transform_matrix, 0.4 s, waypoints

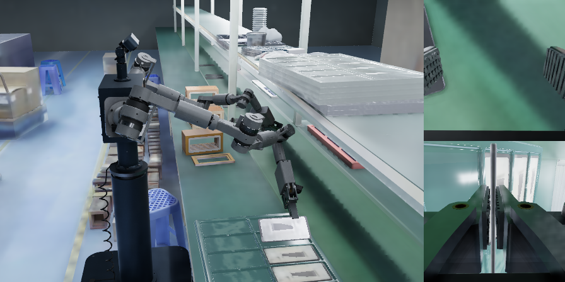R 545 -456 79, 1 -82 -58, -1 -58 82, 4. L 691 348 96, 51 34 -79, 73 -66 18, 79. Camera 87 -1704 829, 13 93 -34, 99 -13 0
right matrix: 1.000 -0.005 0.006 0.545 0.002 -0.578 -0.816 -0.456 0.008 0.816 -0.578 0.079; gripper: 0.004
left matrix: 0.459 0.728 0.508 0.691 0.667 -0.661 0.344 0.348 0.586 0.182 -0.790 0.096; gripper: 0.079

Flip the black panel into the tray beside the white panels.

right matrix: 1.000 -0.002 0.006 0.544 0.003 -0.578 -0.816 -0.456 0.005 0.816 -0.578 0.079; gripper: 0.000
left matrix: 0.304 0.918 0.256 0.642 0.731 -0.396 0.555 0.434 0.611 0.018 -0.791 0.078; gripper: 0.081
